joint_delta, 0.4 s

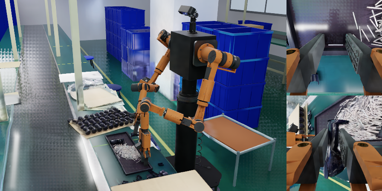R joints 129 -102 -131 -72 29 58 56, 456 191 110, 42 66 -63, -2 -69 -73, 16. L joints -107 -83 114 -99 -14 111 -27, 461 369 16, 0 0 -100, 2 -100 0, 33. Camera 940 1679 915, -32 -88 -34, -94 34 0

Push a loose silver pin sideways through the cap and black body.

R504498500501502502498484 L500500500499499500499495
